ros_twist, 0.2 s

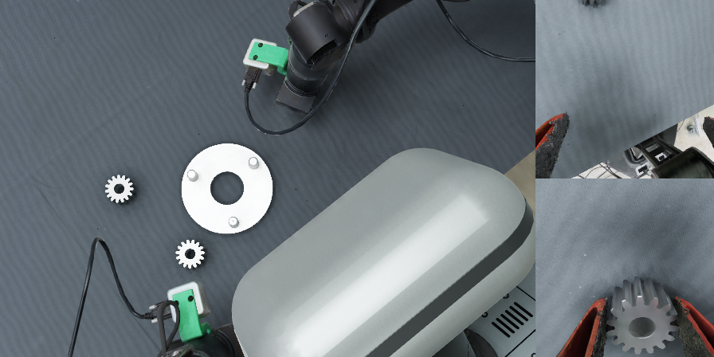R 373 -182 22, 6 3 -100, 48 -88 0, 42. L 170 131 91, 11 -34 -93, -36 -89 28, 93. Camera 166 62 1037, 13 -11 -98, -64 -77 0

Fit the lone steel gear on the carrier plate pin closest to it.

right_twist: {linear: {x: 0.002, y: -0.003, z: 0.000}, angular: {x: 0.00, y: 0.00, z: 0.00}}
right_gripper: {position: 0.024}
left_twist: {linear: {x: 0.000, y: 0.000, z: 0.000}, angular: {x: 0.00, y: 0.00, z: 0.00}}
left_gripper: {position: 0.093}
